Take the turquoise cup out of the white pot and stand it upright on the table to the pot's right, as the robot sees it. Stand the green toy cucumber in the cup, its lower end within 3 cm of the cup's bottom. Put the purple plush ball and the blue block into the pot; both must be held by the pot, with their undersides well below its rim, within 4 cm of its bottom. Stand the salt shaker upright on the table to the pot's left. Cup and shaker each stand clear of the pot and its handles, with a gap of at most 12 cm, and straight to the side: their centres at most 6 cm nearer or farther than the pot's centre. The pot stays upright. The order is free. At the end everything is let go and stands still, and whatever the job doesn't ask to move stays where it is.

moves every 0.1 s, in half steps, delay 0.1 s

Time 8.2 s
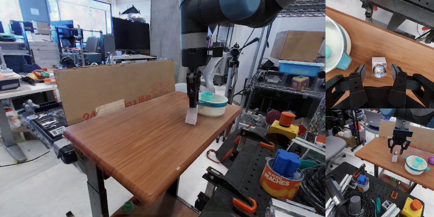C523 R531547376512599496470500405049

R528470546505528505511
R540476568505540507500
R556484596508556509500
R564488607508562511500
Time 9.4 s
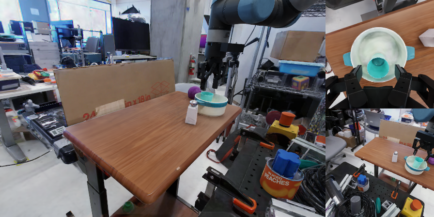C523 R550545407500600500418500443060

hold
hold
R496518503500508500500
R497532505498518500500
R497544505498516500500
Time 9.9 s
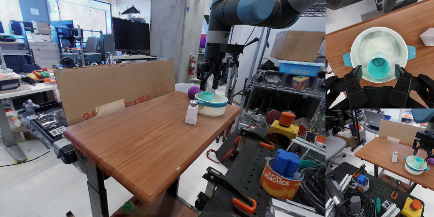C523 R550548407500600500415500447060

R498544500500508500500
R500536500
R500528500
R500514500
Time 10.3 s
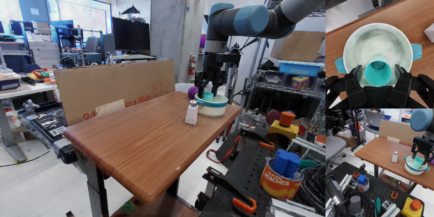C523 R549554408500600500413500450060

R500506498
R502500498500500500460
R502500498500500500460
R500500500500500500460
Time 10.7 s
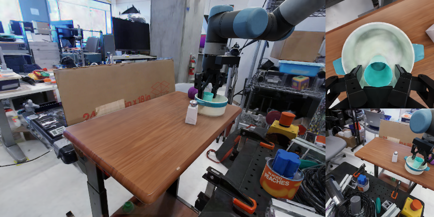C523 R549555408500600500413500450046

R500498500500500500460
R500498500500500500460
R500498500500500500460
R500480500500500500460
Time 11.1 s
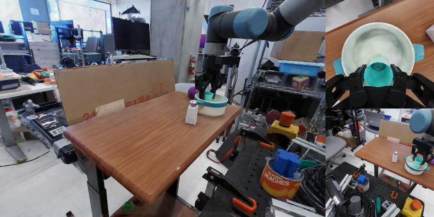C523 R549555408500600500413500450044

R500460500
R500426500
R500406502
R508404513500504502490
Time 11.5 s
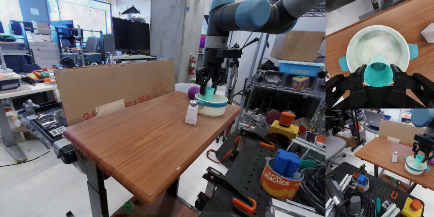C523 R550545407500600499413500450044

R516416526500508502490
R541444554500512500490
R559460575502514500490
R567498584502514500490
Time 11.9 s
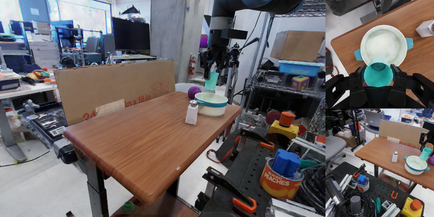C523 R555534415500600499410500455044

R562522579502514500490
R544558556500512500490
R531572540500512500490
R515570518500510500490
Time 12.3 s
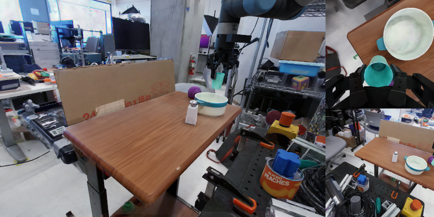C523 R564541425500600500407500463044

R508554511500508500490
R505528503
R502514502
R502506502
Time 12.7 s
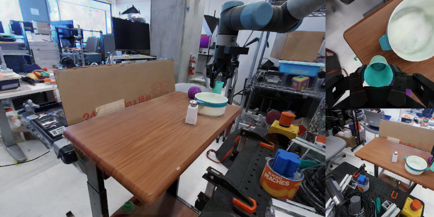C523 R565547427500600500406500466044

R502504502
R502504502
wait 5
R500516500
R500532500
R500538500
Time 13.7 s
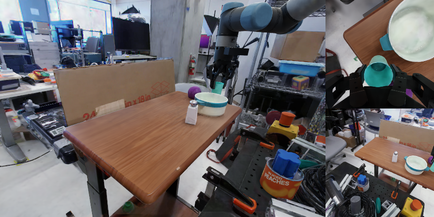C523 R565550427500600500406500466044

R500532500
R500524498
R500520498
R500512498
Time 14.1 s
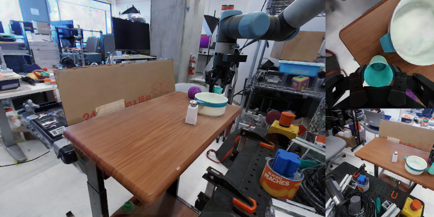C523 R565555427500600500406500466044

R500506498
R501502496500500500514
R501500496500500500513
R500500498500500500513
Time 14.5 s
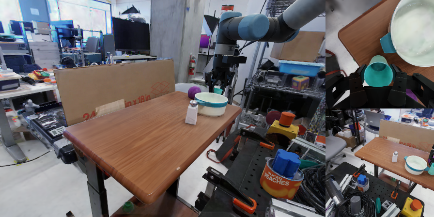C523 R565556427500600500406500466047

R500496500500500500509
R500496500
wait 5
R498478500
R498458500
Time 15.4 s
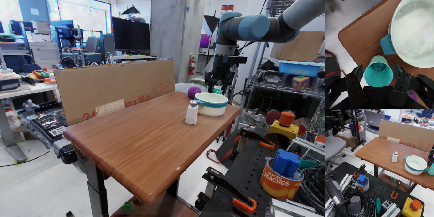C523 R565555426500600500406500466057

R500442488500496498493
R500444474498492498493
R501454431495484497493
R501464396493480495500
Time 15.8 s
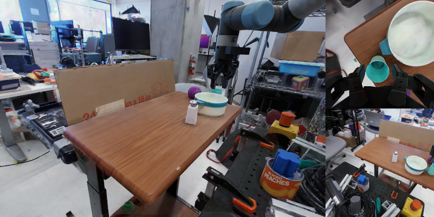C523 R565546422501600498407500462050

R502478364493474493500
R501484358493472493500
R502494354493472495500
R502496354493472495500
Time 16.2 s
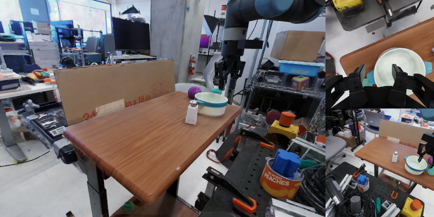C523 R566542397505600494415502447050

R504498353493472493500
R502498354493472493500
R504498353493474493500
R504500353493474493500
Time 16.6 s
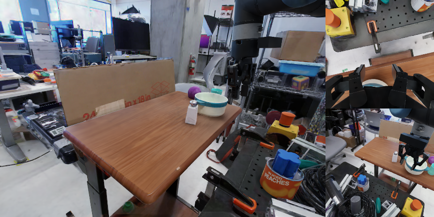C523 R567542371510599491425502434050

R504500353493472493500
R502502354493472493500
R504504351493472493500
R504506353493472493500
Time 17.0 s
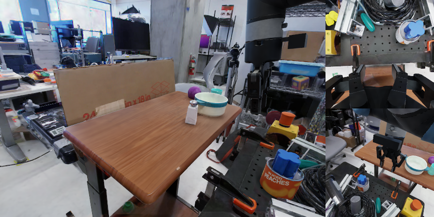C523 R567542345516598489437501422050

R506514363493474493500
R504520374493476495500
R503530410495482495500
R502534441497486496500
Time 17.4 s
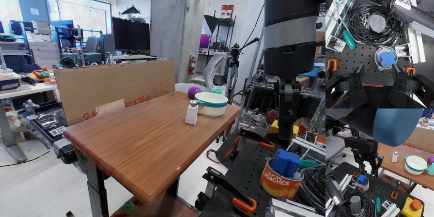C523 R568545322521597487449500414050

R500524478500494498500
R500512490
hold
hold
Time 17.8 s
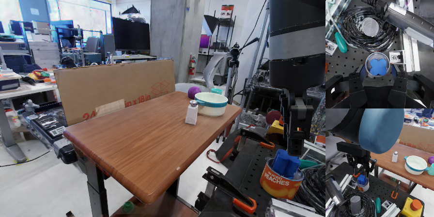C523 R568548319522597488452500412050

R500516500498502500500
R500530500498506500500
R500540500
R500538500
R500530500
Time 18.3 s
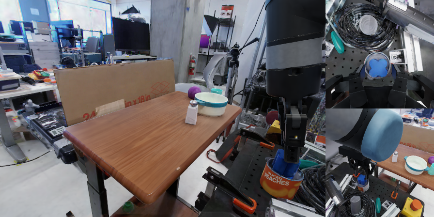C523 R568554319522597487450500414050

R502522500
R502512500
R502506500
R500502500500500498460
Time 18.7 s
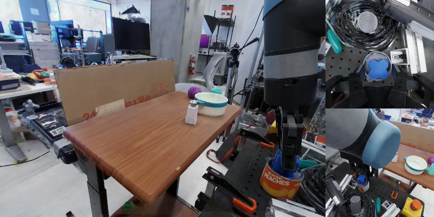C523 R568556319522597487450500414050

R500502500500500498460
R500500500500500500460
R500500500500500500465
R500498500500500500466
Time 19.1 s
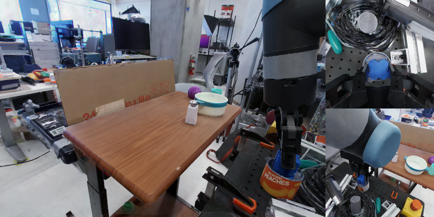C523 R568556319523596487449500414034

R500498500500500500466
hold
hold
hold
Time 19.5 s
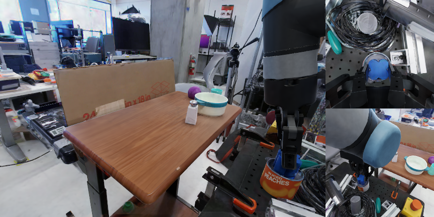C523 R568556319523596486449500414034

hold
R498476502500498502490
R498454502500496502490
R496418523500490502490
R495402541502484500490
R492404584502480500490
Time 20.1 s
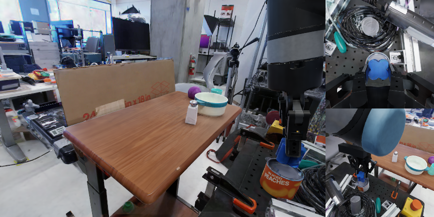C523 R568544322523597488454499411034

R490424609502478500490
R488452638500478500490
R487470642500476500490
R486490648500478500490
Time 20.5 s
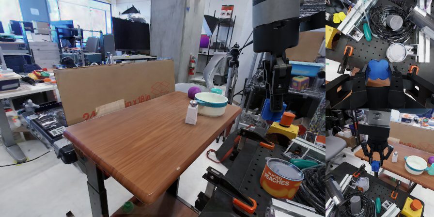C523 R566534344524597492467500406034

R486496648500478500490
R486502648500478500490
R486502648500478500490
R486506648500478500490
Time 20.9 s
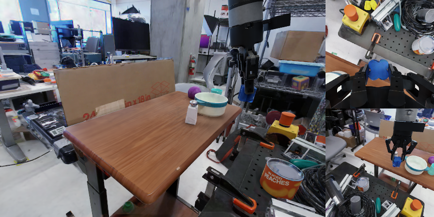C523 R563533370525597495481500402034

R486508650500478498490
R489516640500478498490
R489522630500480500490
R493532590500484500490
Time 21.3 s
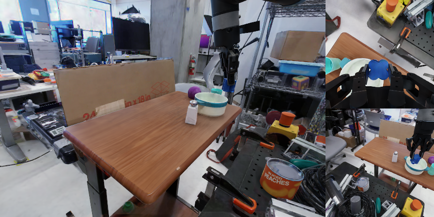C523 R561535395526597499494500400034

R496536561500490500490
R500528524
R500514512
R500504502
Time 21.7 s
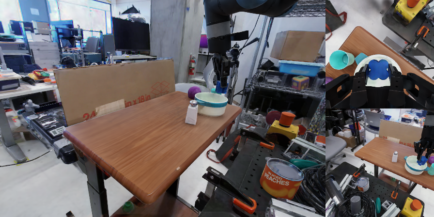C523 R560539403526597500498500400034

hold
hold
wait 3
R500516502
R500532502
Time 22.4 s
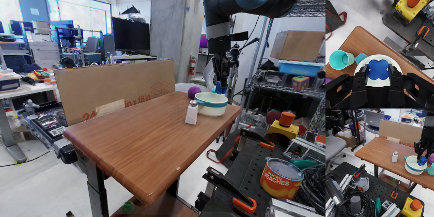C523 R560540403526597500498500400034

R500552500
R502558498
R502562498
R502560498
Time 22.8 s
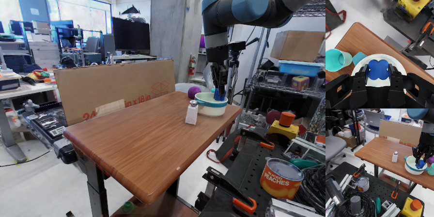C523 R560549403525597500498501400034

R502552498
R501544496
R501530496
R501522496
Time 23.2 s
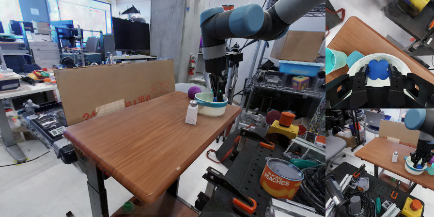C523 R560557403525597500498501400034

R501512496
R501506496
R501502496498498500514
R502502498498498500508
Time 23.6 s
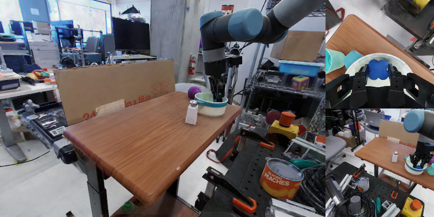C523 R560558403526597500498500400034

R502502498500500500508
R502502498500500498505
hold
hold
